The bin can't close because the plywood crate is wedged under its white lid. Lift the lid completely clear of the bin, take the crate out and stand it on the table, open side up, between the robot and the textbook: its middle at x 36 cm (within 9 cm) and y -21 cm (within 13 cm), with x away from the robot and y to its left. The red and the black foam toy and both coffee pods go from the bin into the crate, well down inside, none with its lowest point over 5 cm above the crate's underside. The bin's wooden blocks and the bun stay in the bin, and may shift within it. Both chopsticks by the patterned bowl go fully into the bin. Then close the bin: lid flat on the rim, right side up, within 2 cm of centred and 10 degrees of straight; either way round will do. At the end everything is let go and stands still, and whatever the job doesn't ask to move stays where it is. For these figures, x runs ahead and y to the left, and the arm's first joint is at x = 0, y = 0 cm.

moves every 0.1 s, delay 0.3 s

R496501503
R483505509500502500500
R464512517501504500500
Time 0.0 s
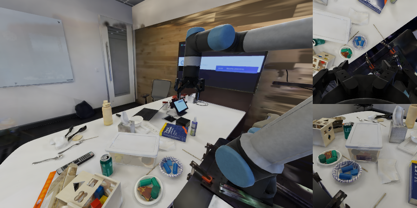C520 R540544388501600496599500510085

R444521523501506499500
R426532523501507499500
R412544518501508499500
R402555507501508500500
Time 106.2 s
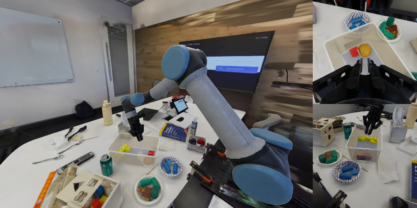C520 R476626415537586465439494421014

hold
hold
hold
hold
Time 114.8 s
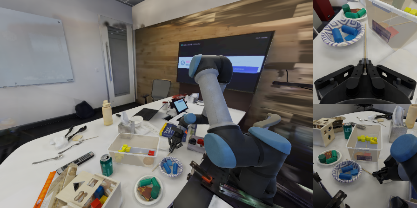C520 R531656422453567442423501563003

R502500503
R502499503
R501499502
R501499502
hold
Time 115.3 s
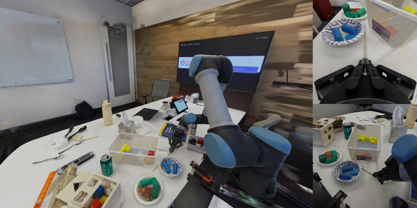C520 R532656422453567442423501564003

hold
hold
R500499501501500500514
R500500500501500500513
R500500500501500500513
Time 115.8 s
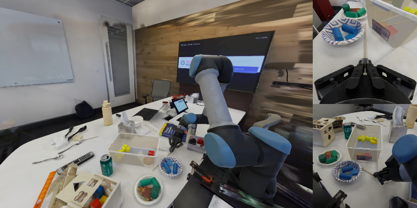C520 R532656423453567442423501564003

hold
hold
hold
hold
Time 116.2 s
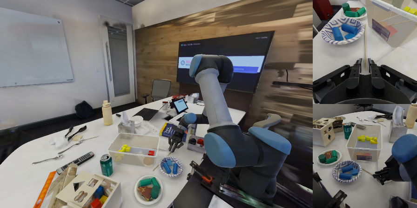C520 R532656423453568443423500564016

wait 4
R499497499506500495500
R498493497512500490500
R496491496517500487500
R496492495517500487500
R495494495517500487500
R495495494516500486500
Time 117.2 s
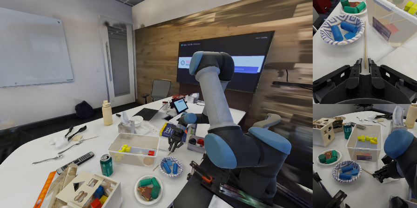C520 R532655422459576450423500564016

R494497494515500487500
R495498494513499489500
R495498495511499491500
R496498495508499493500
